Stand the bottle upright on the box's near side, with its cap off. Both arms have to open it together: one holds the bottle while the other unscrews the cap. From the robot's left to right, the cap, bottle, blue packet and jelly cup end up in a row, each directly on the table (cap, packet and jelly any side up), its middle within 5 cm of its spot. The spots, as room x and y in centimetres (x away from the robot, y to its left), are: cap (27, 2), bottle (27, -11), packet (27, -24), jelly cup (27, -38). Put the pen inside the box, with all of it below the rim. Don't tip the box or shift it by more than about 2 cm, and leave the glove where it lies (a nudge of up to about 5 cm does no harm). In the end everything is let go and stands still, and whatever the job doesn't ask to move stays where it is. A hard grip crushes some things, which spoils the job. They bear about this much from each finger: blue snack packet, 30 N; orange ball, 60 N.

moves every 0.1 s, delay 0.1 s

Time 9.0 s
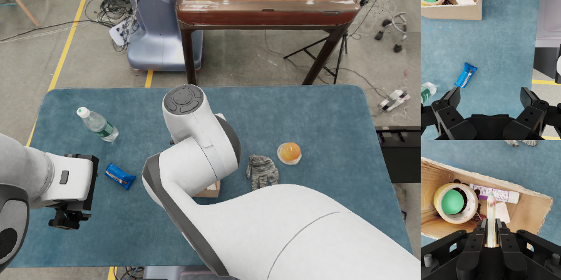C567 R488667307501600501530501404012e539551213 L429636276502600504499504400085e425555155

R501492491
R501493492
R501496494
R501499496
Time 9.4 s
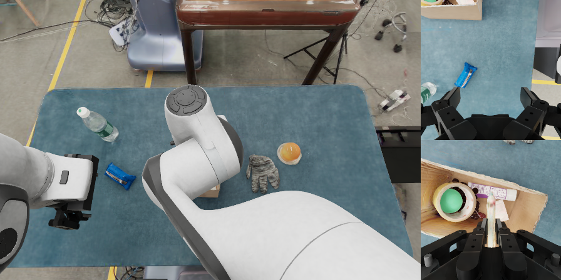C567 R488665305499600501528501404012e540550211 L429636276502600504499504400085e425555155

R501501498
hold
hold
hold
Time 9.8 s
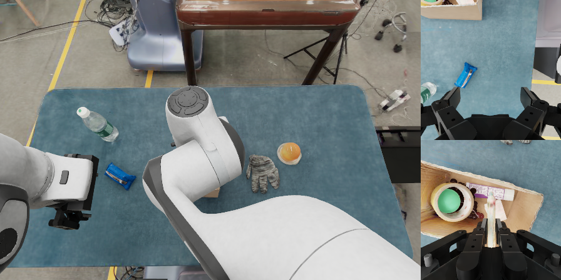C567 R489665304500600500527500404012e540550210 L429636276502600504499504400085e425555155

R499501502
R499500502
R499500502
R499500502
R499500502
R499500502
R499500502
R499500502
R499501502
R499501502
R499502501
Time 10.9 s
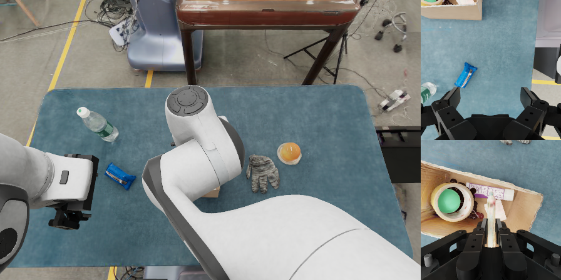C567 R488665305500600500527500404012e540550211 L429636276502600504499504400085e425555155

hold
hold
hold
hold
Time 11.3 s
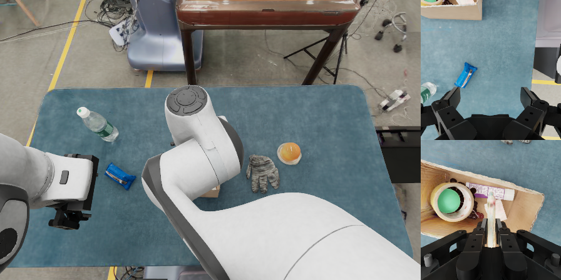C567 R488666305500600500527500404012e540550212 L429636276502600504499504400085e425555155

hold
R501508501
R501518501
R501530502
R501538503
R501546503
R502549502
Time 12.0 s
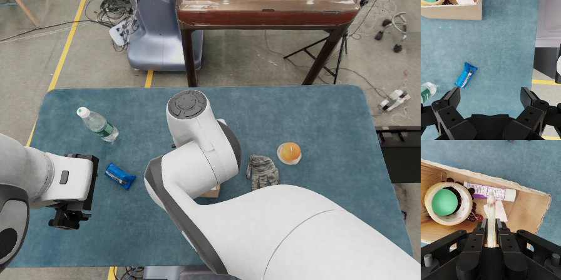C567 R488674305500600498527499404012e538552216 L429636276502600504499504400085e425555155

R502550501
R503549501
R503545501
R503541501503498499490
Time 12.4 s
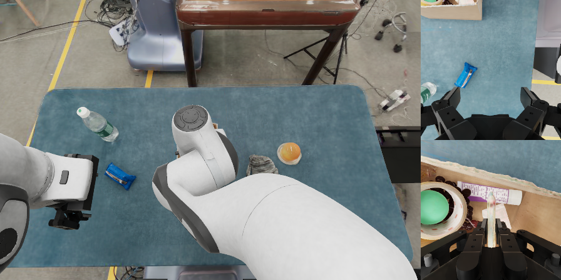C567 R488688305499600497527498404012e535556224 L429636276502600504499504400085e425555155

R503534502503498499490
R502528502503498499490
R502520502503499499490
R501514502503499499490
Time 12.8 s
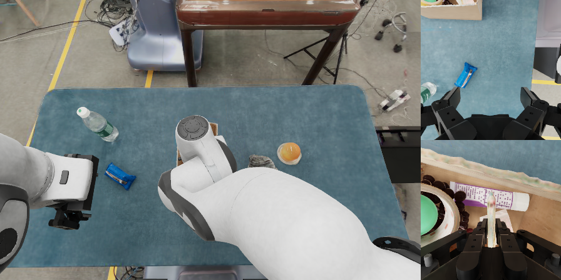C567 R488698305500600497528497404012e533559229 L429636276502600504499504400085e425555155

R501508502503499500490
R501504502503500500490
R501502503503500500516
R501501502503500500516
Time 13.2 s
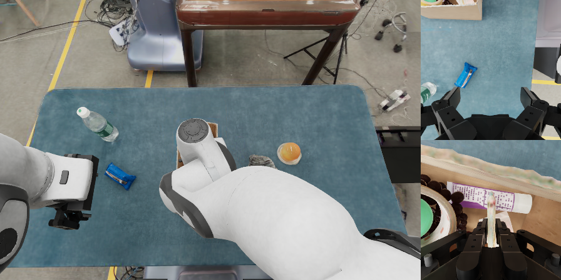C567 R488699305500600497528498404012e532560230 L429636276502600504499504400085e425555155

R501501502503500500516
R501501502503500499508
R502501501
R502501499
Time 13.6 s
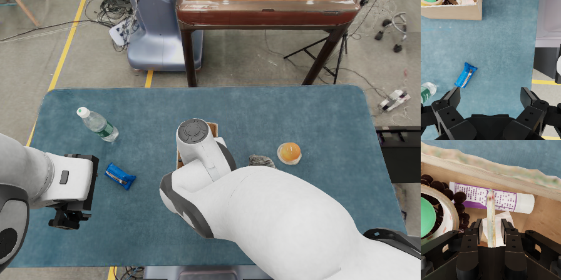C567 R488699306500600499528499404028e532560230 L429636276502600504499504400085e425555155

R502501498
hold
hold
hold
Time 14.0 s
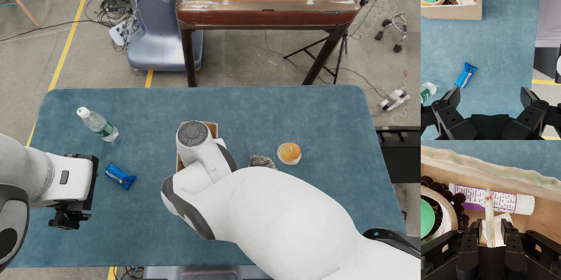C567 R489700305500600500528500404028e532560230 L429636276502600504499504400085e425555155

hold
hold
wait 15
R500488500 L497509505499502499489
R500477500 L494518511499505497489
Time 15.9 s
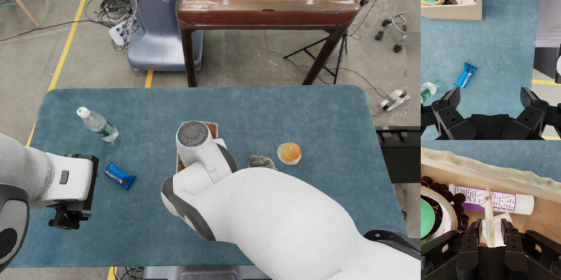C567 R489699305500600500528500404028e532559229 L429636276502600504499504400083e425554156

R500455500 L488536521498510495491
R500436499 L483553531497513492500
R499426499 L480567537495516491500
R498422499 L480575542494517489500
